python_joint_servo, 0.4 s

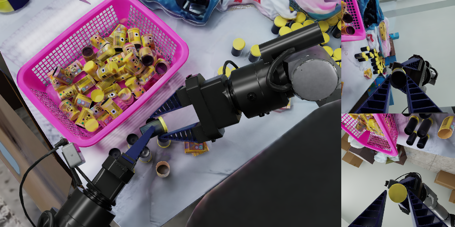R joints 2 -22 -3 -125 -74 71 4, 326 -72 218, 41 76 -50, -87 16 -47, 42. L joints -11 27 -29 -89 133 47 122, 329 -50 214, 32 -94 9, -17 4 99, 28. Camera 143 43 899, 26 -20 -94, -61 -79 0
right.servo_j([0.040, -0.382, -0.057, -2.177, -1.299, 1.245, 0.075])
right.gripper.move(0.042)
left.servo_j([-0.185, 0.468, -0.504, -1.547, 2.324, 0.814, 2.132])
left.gripper.move(0.028)

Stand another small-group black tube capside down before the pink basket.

right.servo_j([-0.008, -0.557, -0.170, -2.093, -1.418, 1.356, -0.087])
right.gripper.move(0.043)
left.servo_j([-0.191, 0.621, -0.522, -1.662, 2.226, 0.744, 2.055])
left.gripper.move(0.017)
